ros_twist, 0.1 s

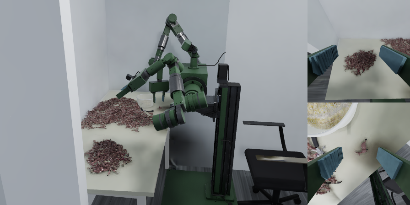R 252 -306 66, 3 1 -100, -83 -55 -3, 68. L 336 473 376, 79 0 -62, 0 -100 -1, 86. Camera -1 1768 811, 13 -93 -34, -99 -14 0

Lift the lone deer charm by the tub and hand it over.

right_twist: {linear: {x: -0.011, y: 0.018, z: -0.073}, angular: {x: 0.02, y: 0.09, z: 0.08}}
right_gripper: {position: 0.062}
left_twist: {linear: {x: 0.000, y: 0.000, z: 0.000}, angular: {x: 0.00, y: 0.00, z: 0.00}}
left_gripper: {position: 0.086}
